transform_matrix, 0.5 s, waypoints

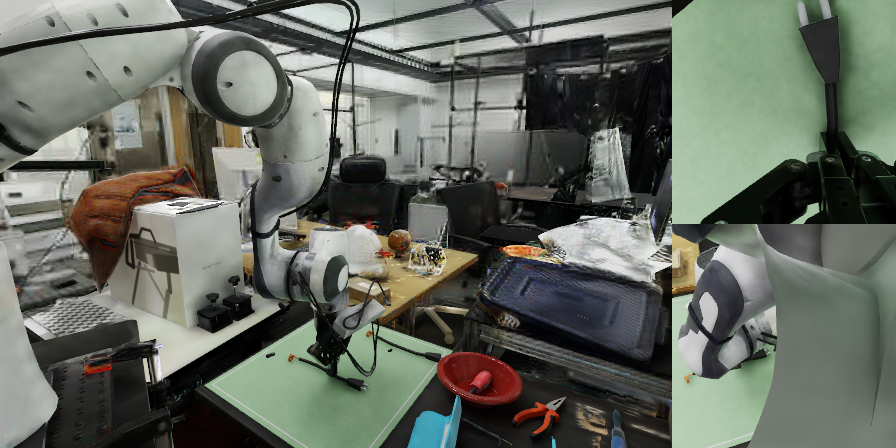R 552 86 20, 0 0 -100, -98 -21 0, 7. Camera 146 -540 552, 55 80 -23, 82 -57 -2
matrix: 0.208 -0.978 0.004 0.552 -0.978 -0.208 0.000 0.086 0.001 -0.004 -1.000 0.020; gripper: 0.007

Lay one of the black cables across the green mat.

matrix: 0.206 -0.979 0.003 0.551 -0.979 -0.206 0.000 0.087 0.001 -0.003 -1.000 0.023; gripper: 0.000
